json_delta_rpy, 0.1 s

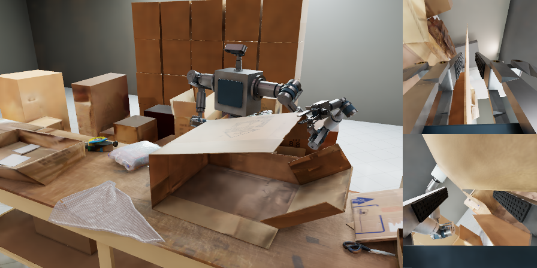R 239 361 244, 15 98 10, 65 -3 -76, 92. L 360 624 435, 98 -18 -8, 4 -23 97, 27. Camera 1701 1195 862, -70 -63 -34, -67 74 0

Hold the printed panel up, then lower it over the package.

{"left": {"position": {"x": 0.5, "y": -1.4, "z": -0.3}, "grip": 0.28}}
